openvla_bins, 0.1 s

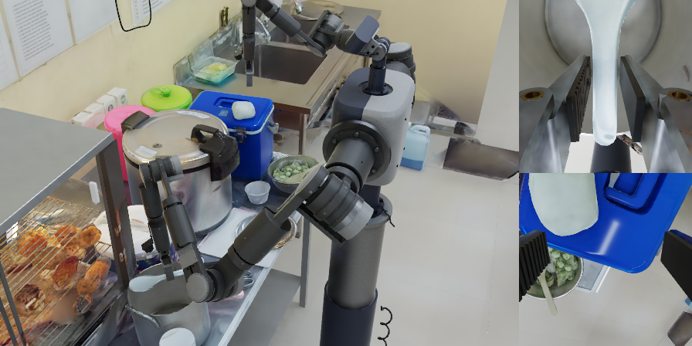R -41 -357 2289, -1 73 68, -6 -68 73, 72. L -258 283 1705, 10 84 53, -32 -47 82, 21. Camera 1426, 0 -83 -56

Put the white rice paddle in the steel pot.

128 128 128 128 128 128 254 128 128 128 128 128 128 0
